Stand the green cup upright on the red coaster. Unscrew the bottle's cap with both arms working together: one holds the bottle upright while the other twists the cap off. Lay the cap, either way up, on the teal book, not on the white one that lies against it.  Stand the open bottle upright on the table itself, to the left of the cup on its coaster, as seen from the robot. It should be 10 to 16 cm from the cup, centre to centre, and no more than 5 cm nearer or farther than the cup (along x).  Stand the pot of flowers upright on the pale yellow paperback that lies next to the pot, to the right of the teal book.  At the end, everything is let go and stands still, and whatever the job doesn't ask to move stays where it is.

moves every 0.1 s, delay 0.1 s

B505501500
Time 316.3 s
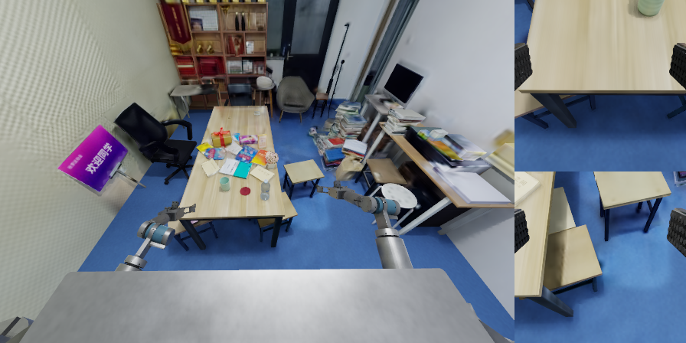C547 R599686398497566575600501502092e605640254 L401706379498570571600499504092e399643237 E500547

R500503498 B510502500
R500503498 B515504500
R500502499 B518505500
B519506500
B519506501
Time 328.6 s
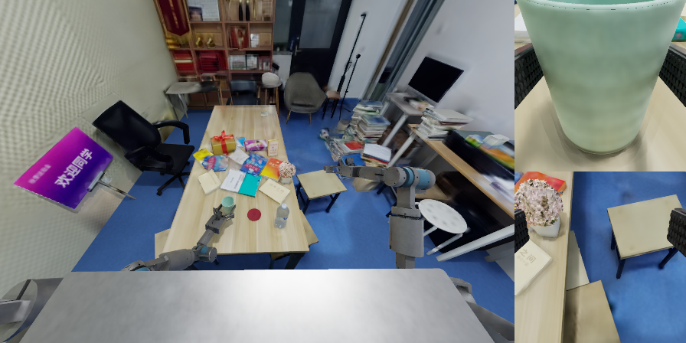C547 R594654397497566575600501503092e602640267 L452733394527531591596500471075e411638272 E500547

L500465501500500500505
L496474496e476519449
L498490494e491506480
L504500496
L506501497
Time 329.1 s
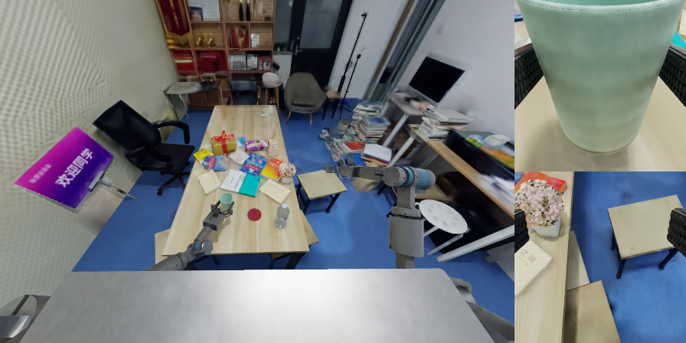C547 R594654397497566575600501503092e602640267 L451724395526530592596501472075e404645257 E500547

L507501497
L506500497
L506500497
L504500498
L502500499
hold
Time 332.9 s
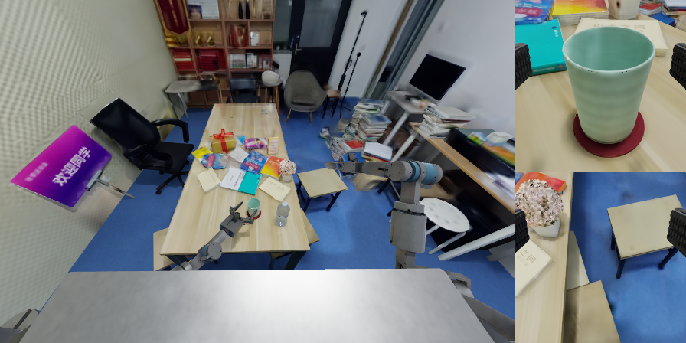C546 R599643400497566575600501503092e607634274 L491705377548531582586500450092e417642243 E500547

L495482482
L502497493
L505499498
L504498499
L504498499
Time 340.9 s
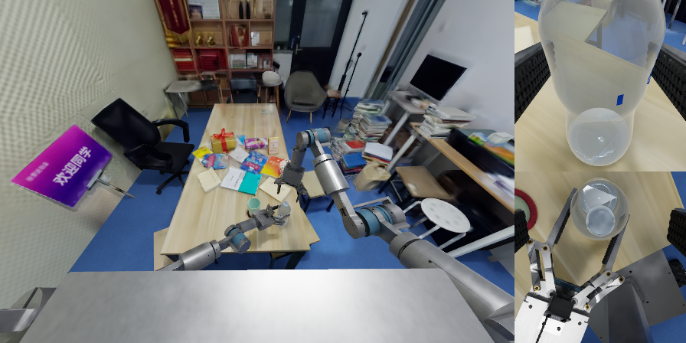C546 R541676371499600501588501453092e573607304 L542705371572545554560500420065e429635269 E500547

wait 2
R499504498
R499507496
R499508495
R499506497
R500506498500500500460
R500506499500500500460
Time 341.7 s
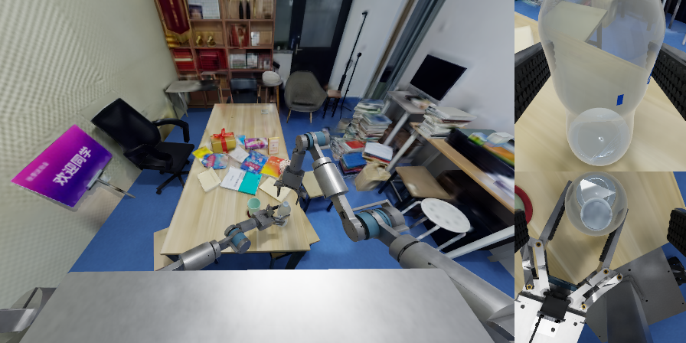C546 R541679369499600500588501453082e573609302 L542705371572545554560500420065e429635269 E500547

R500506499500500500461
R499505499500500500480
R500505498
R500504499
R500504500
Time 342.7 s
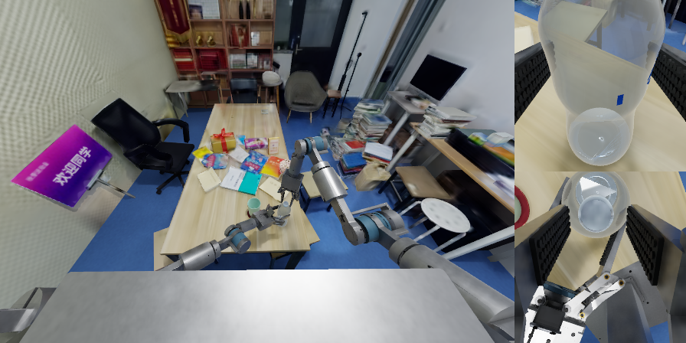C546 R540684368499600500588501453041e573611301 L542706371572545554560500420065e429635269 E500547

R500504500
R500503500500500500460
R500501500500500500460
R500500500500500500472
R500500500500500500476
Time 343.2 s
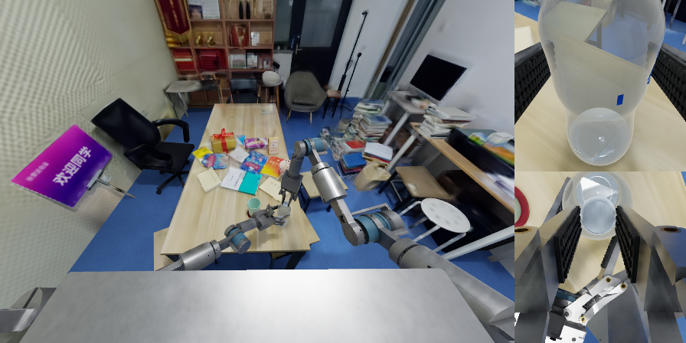C546 R540685368499600501588501453025e573611301 L542706371572545554560500420065e429635269 E500547

R500500500500500500476
R500501500500500500476
R500501500500476500490
R500500500500453500490
R501500500500447500490
R501501500500447500490
R500501500500448500490
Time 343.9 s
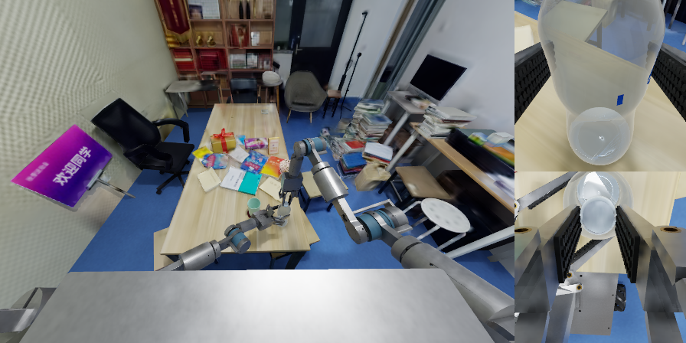C546 R540685369499600500598501519025e576611302 L542706371571545554560500420065e429635269 E500547

R500500500500448500490
R500499500500463500490
R500499500500478500490
R500500500500481500490
R500499500500481500490
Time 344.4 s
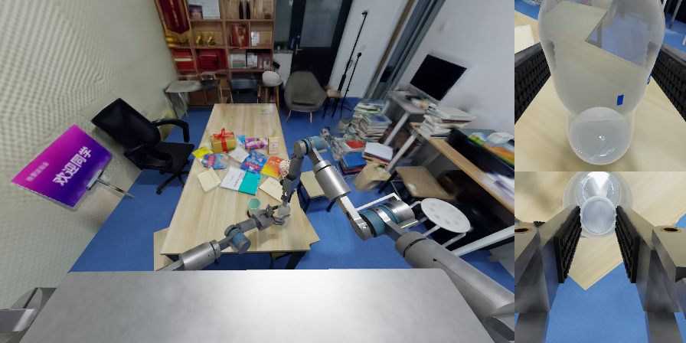C546 R541684369500600500558500582025e580610304 L541706372571545554560500420065e429635268 E500547

R500499500500481500490
R499499500500482500490
R499500500500490500490
hold
hold
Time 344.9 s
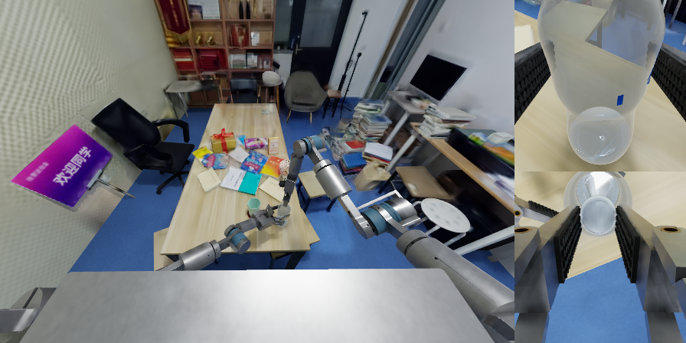C546 R541684370500600500538500593025e581609305 L541706372571545554560500420065e429635268 E500547

hold
R500494499
R500489499
R500487500
R500490500
R500484500 L500495500
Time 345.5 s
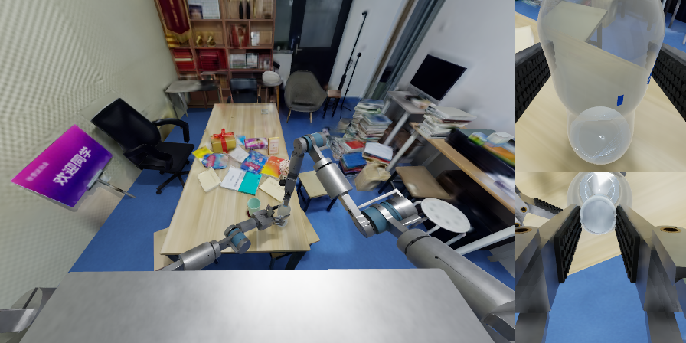C546 R541680369500600500537500593025e580608306 L542706371571545554560500420065e428635268 E500547

R499477500 L500489500
R499475501e493493503 L500483500
R500476500e493494502 L500480500
R499487500 L500489500
R499496501
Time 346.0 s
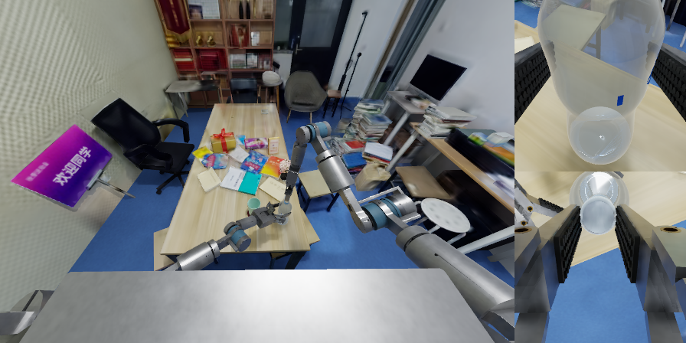C546 R541669369500600500537500593025e579605307 L542699371572545553560500420065e428636266 E500547

R500500500
hold
hold
L495501499500498499490e498503493
L481502495499495498490e493509478
L461504491499491498490e486515460
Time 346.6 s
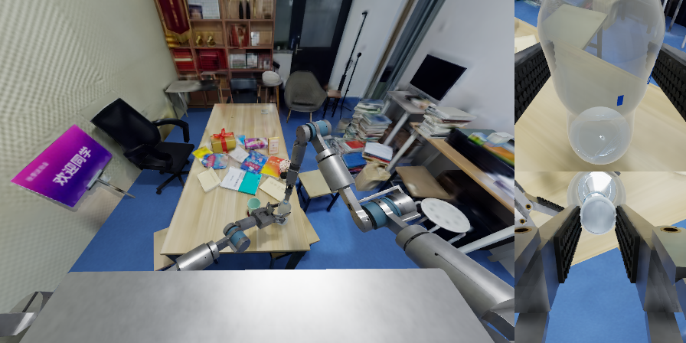C546 R541669369500600500537500593025e579605308 L539698370570544556563498422065e426638259 E500547

L441507488499487498490e481516444
L424508485499485500490e479513435
L414507483499484501490e479507432
L415505482501485503490e480502437
L428503483501488504490e484498449
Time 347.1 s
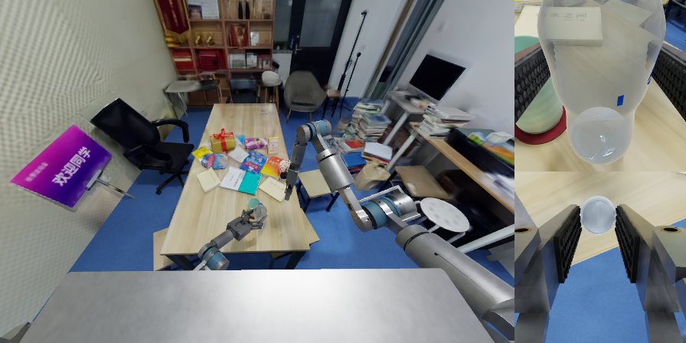C546 R541669369500600500537500593025e579605308 L499700363553544573582497442065e418643233 E500547

L455501488501493503490e490497468
L482500495500497501490e496499488
L497500499
hold
hold
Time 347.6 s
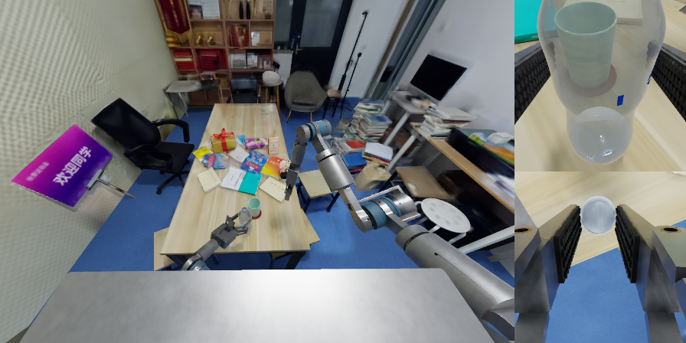C546 R541669369500600500537500593025e579605308 L487701360547546576585500448065e415642224 E500547

hold
L477503529500494501490e503502515
L433504581500483500490e510503544
L426499589501481500490e512502550
L464496545501491500490e507500526
L494497510
hold
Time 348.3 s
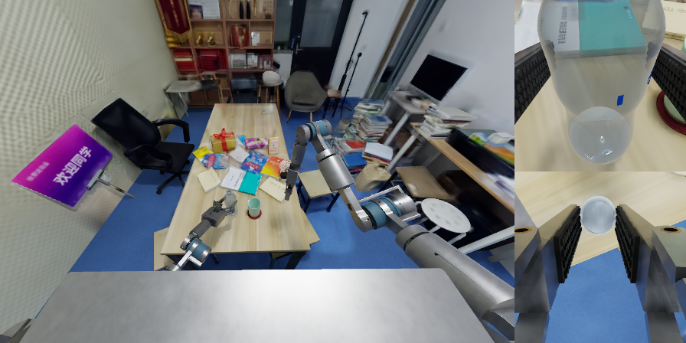C546 R541669369500600500537500593025e579605308 L464701386531545584594501465065e417642236 E500547

hold
hold
L500506500
L500511500
L500512500
L500511501
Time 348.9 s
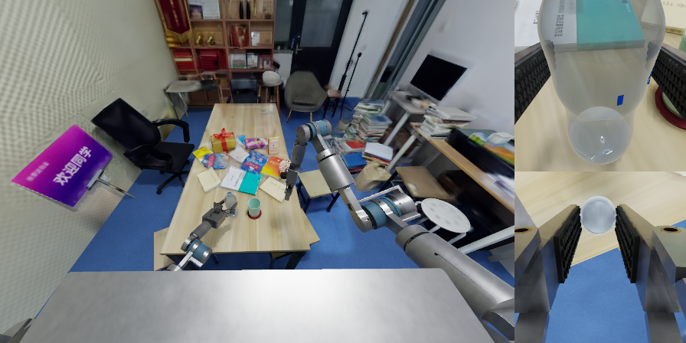C546 R541669369500600500537500593025e579605308 L465705386531546584594500466065e418642237 E500547

L500506501500500500530
L501501500500500500530
L500501500500500500523
L500500500500500500506
hold
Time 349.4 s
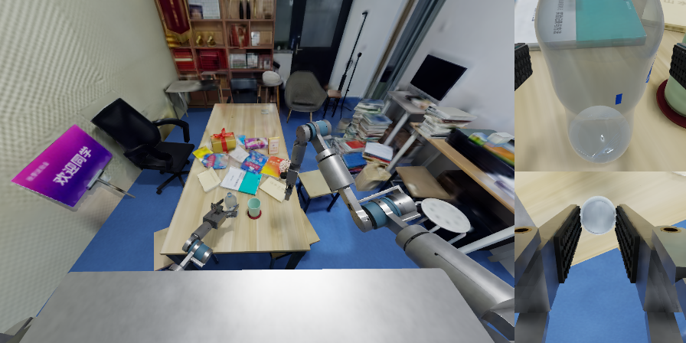C546 R541669369500600500537500593025e579605308 L465706386531545584594500466092e418642235 E500547

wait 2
L495487488
L490473476
L489471470
L489471469
L489471469
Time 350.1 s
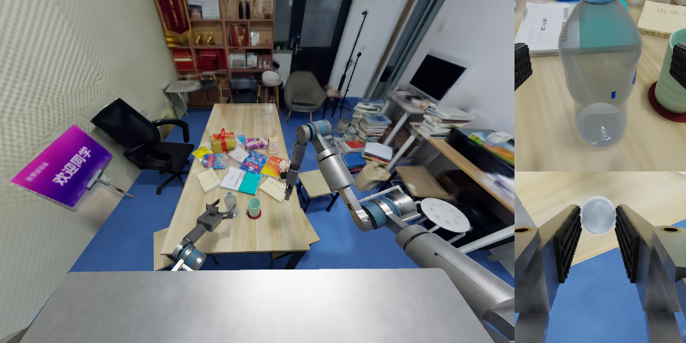C546 R541669369500600500537500593025e579605308 L461695377531545584594500466092e413642227 E500547

L489471470e474496473
L494484483e482498486
L498498495
hold
hold
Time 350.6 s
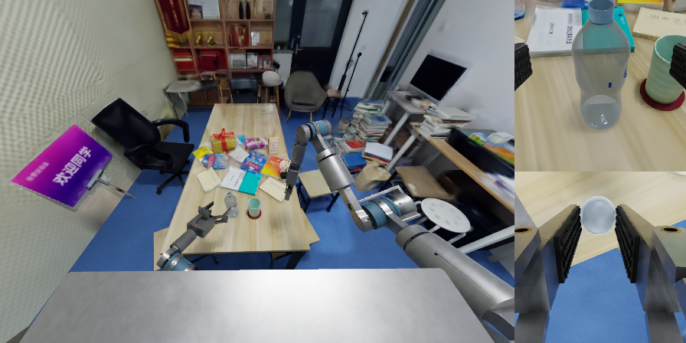C546 R541669369500600500537500593025e580605308 L458685368531545584594500466092e405641218 E500547

R502501501500502500490e502501500
R510503506501507501490e508503500
R520505513503513502490e517506499
R531507518504519502490e525509499
R539507521505524503490e530509497
R547507523505527504490e535510496
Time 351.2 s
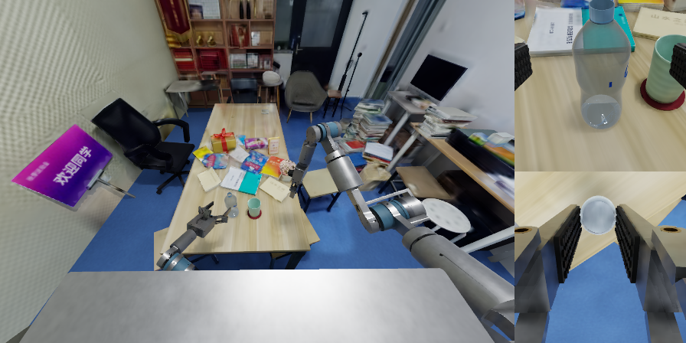C546 R552671376497600506562497578025e589608307 L458685368531545584594500466092e405641218 E500547

R553508523506529504490e538510494
R557506522506530503490e540510491
R559505519506530503490e540508490
R559503517507529504490e540508487
R557501513506526504490e537507486
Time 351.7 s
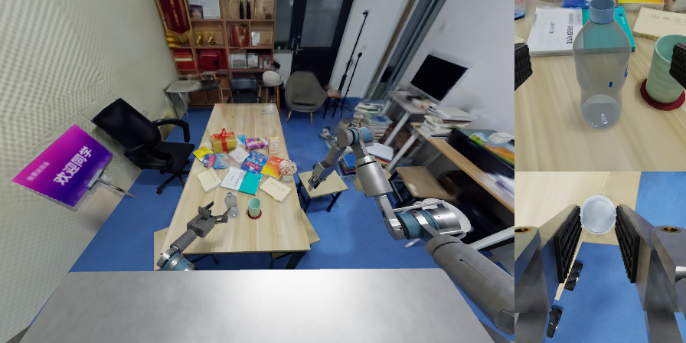C546 R581674387497598519595497532025e608612303 L458685368531545584594500466092e405641218 E500547

R551500509505523503490e532504487
R542498507505519503490e527503488
R532499505504514502490e520503490
R519500502502508501490e512501494
R507500501e505501498
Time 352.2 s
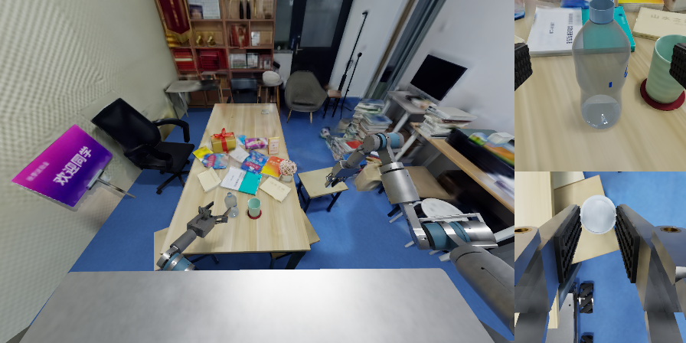C546 R601673391499596527600500501025e621614298 L458685368531545584594500466092e405641218 E500547

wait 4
B500505506
B499509512
B498513517
B497515519
B496516521
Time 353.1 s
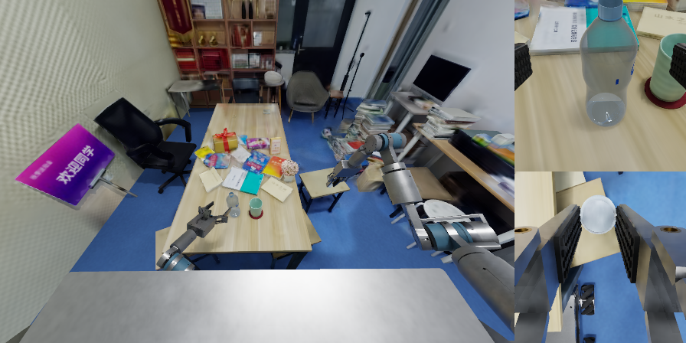C546 R600673391499596527600501502025e621614298 L457685368530545584594500466092e404641217 E500547

B495516521
B495516521
B495516521
B495516521
B495516521
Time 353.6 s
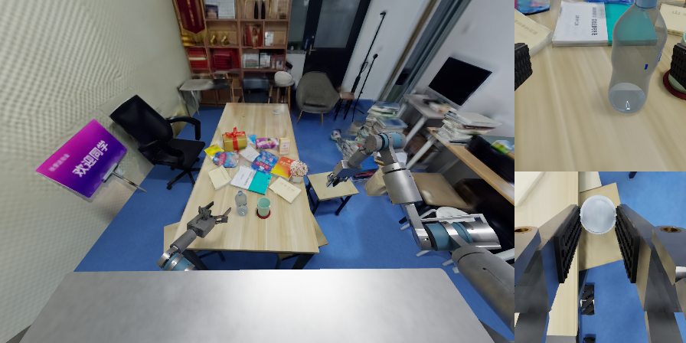C547 R598674388499596527600501501025e619615295 L455687365531545584594500466092e402642215 E500547

B495517521
B495517521
B495517521
B495516521
B495516521
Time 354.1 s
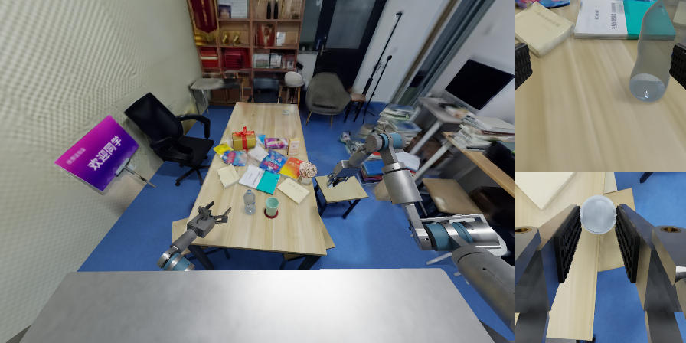C546 R599671389499596527600501501025e620612296 L456683366531545584594500465092e403639217 E500547

B495516521
B495516521
B495517521
B496517521
B496517521
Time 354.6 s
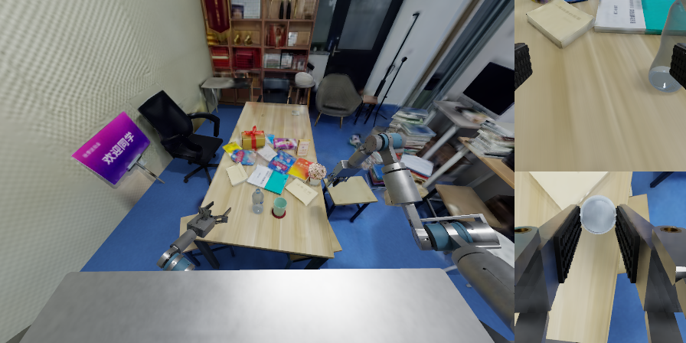C547 R598674391499596527600501503025e620614298 L455686366529545584594500467092e404642215 E500547

B496517521
B495516521
B495516521
B495516521
B495516521
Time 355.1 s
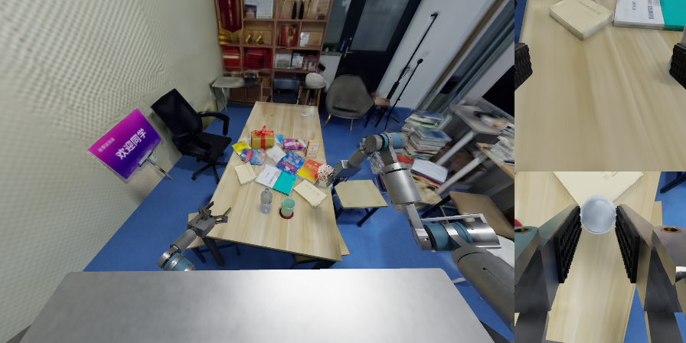C547 R596674388499596527600501501025e616615295 L452687365531545584594500465092e399643215 E500547

B495517521
B495517521
B495517521
B496517521
B496516521
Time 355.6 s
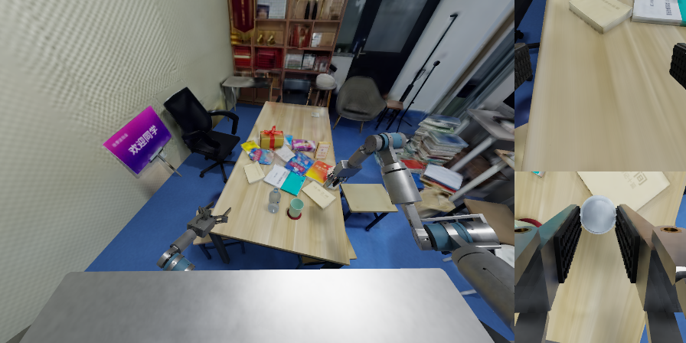C547 R597674388499596527600501501025e617615295 L453686365531545584594500466092e400642215 E500547

B496516521
B495516521
B495517521
B495517521
B495517521
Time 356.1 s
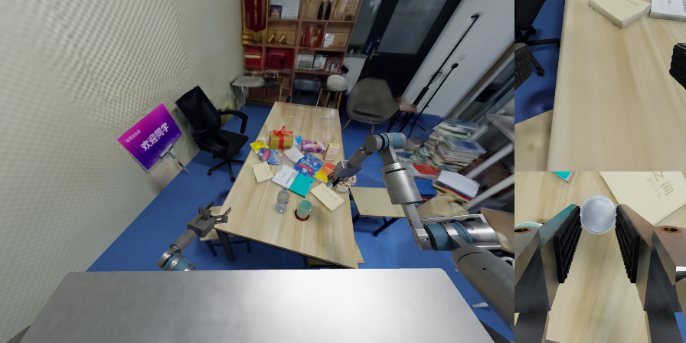C547 R596674387499596527600501501025e617615294 L453686364531545584594500465092e400642215 E500547

B496517521
B502512515
B508508509
B513504505
B517502503
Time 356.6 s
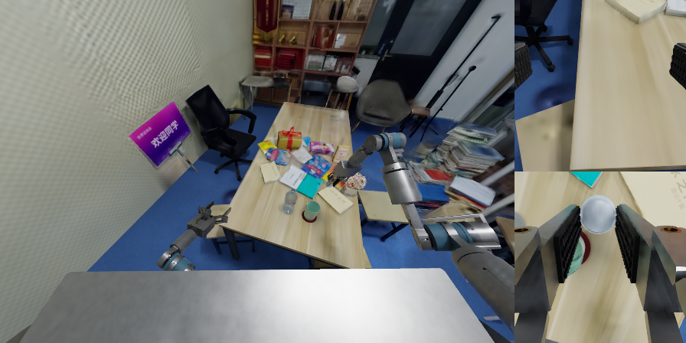C546 R600672389499596527600501501025e621613296 L456684366531545584594500466092e403640217 E500547

B519501502
B520501501
B520501500
B520501500
B520501500
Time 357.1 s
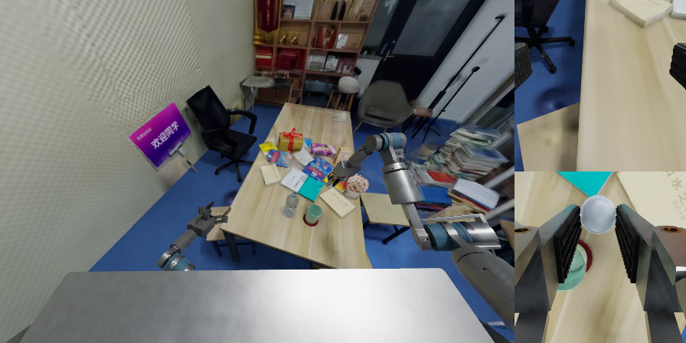C546 R603668388500596527600501499025e622609294 L460681368532545583593500464092e404636219 E500547

B520501500
B521501500
B521500500
B521500500
B520500500
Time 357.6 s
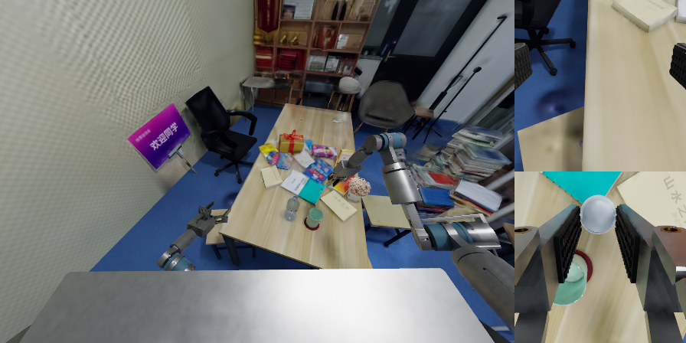C546 R598673386499596527600501500025e617614293 L454686365532545583594500465092e399641215 E500547

B520501500
B520501500
B520501500
B520501500
B520501500
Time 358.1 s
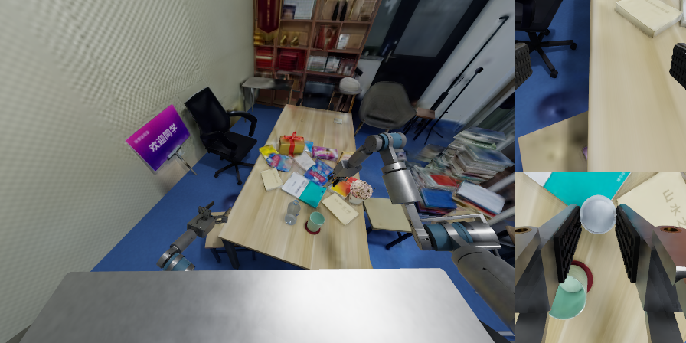C547 R601676389499596527600501500025e621617296 L458688367531545584594500465092e404644218 E500547

B520501500
B520501500
B520501500
B520500500
B520500500
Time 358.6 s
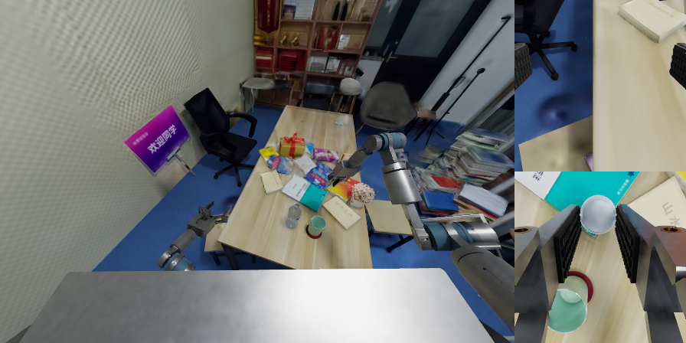C547 R605671391500596527600501500025e624612298 L461684371532545583593500464092e406639221 E500547

B520500500
B521501500
B516501500
B511501500
B506501500
